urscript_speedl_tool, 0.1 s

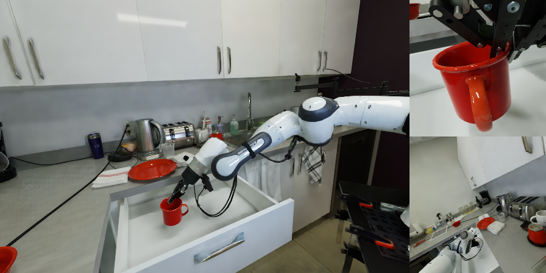R -184 429 629, -70 69 -20, -14 15 98, 10. Camera 380, -2 24 97, 100 8 0

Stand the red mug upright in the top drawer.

speedl(in_tool([-0.055, 0.007, 0.068, 0.00, 0.00, 0.00]), a=5)
rq_move(255)
